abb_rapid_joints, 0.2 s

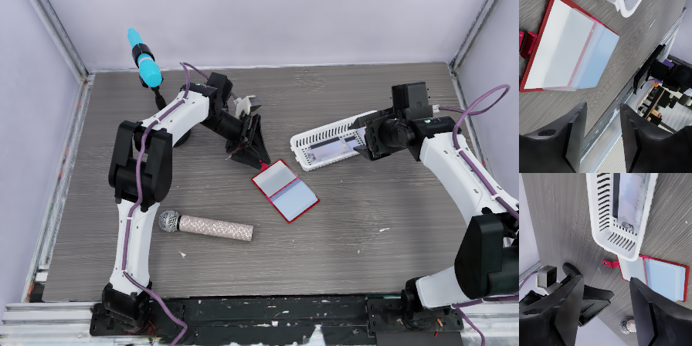R joints 7 84 65 -34 -6 81, 369 -200 169, 57 19 -80, -75 -26 -60, 43. L joints -21 132 105 -54 52 -15, 360 23 89, -19 -77 -61, -8 -60 79, 34. Camera -166 14 960, 49 2 -87, -1 -100 -2
T_ROB_R: MoveAbsJ [7.1,83.7,64.6,-34.4,-6.3,80.8], vmax, fine, tool0;
T_ROB_R: g_MoveTo 42.5;
T_ROB_L: MoveAbsJ [-20.6,131.8,104.9,-54.3,51.9,-14.5], vmax, fine, tool0;
T_ROB_L: g_MoveTo 34.4;

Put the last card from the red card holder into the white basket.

T_ROB_R: MoveAbsJ [5.9,79.5,60.4,-37.6,-7.0,79.6], vmax, fine, tool0;
T_ROB_R: g_MoveTo 52.2;
T_ROB_L: MoveAbsJ [-20.2,128.9,105.7,-57.7,51.9,-13.2], vmax, fine, tool0;
T_ROB_L: g_MoveTo 47.6;
